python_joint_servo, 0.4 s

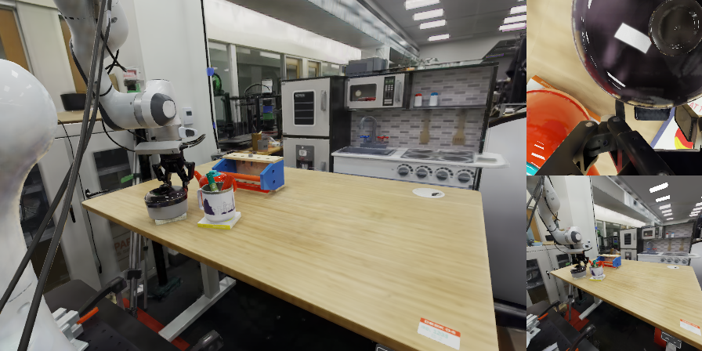R joints 38 27 -7 -116 5 145 1, 517 311 61, 1 1 -100, -43 90 0, 52. Camera -20 -415 348, 79 55 -29, 55 -83 -6
arm.servo_j([0.663, 0.473, -0.123, -2.033, 0.083, 2.532, 0.020])
arm.gripper.move(0.052)

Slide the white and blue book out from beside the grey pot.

arm.servo_j([0.693, 0.405, -0.149, -1.891, 0.065, 2.312, 0.142])
arm.gripper.move(0.089)
